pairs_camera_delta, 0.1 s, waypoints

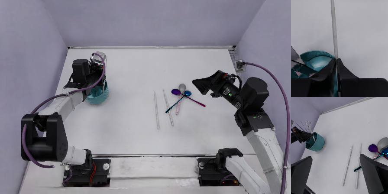R 231 -62 692, -53 -65 55, 72 0 69, 90. L -215 -107 875, 29 -45 85, 94 29 -17, 5. Camera 857, 0 -50 -87

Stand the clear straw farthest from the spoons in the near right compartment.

R: position x=+0 y=+0 z=+0 rotation rx=+0.1 ry=+0.0 rz=-0.1 | L: position x=+1 y=+5 z=+4 rotation rx=+0.0 ry=-0.1 rz=+0.6 grip=-5
